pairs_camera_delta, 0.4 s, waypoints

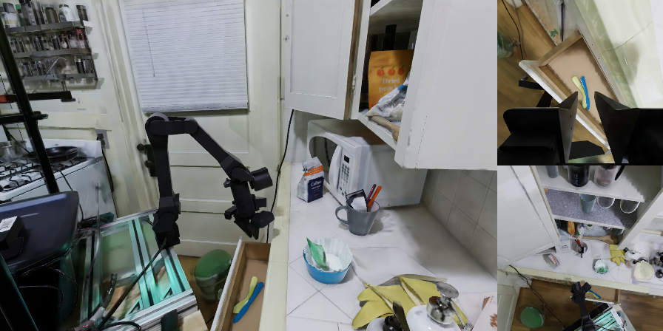R 14 233 813, 25 94 22, 67 -1 -74, 25. Camera 510, -4 -93 -36

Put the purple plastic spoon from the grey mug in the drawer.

position x=-2 y=-22 z=-2 rotation rx=-3.0 ry=-0.3 rz=+4.8 grip=+2
